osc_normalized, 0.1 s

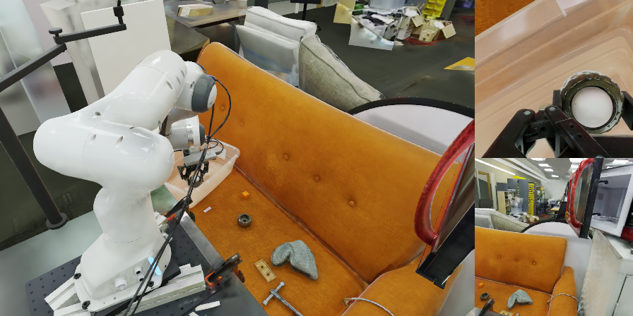R 379 442 76, -9 -16 -98, -98 18 6, 61. Camera -60 -482 1030, 46 63 -63, 81 -59 0

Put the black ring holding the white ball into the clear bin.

[0.002, 0.001, -0.043, 0.000, 0.000, 0.000, 0.53]
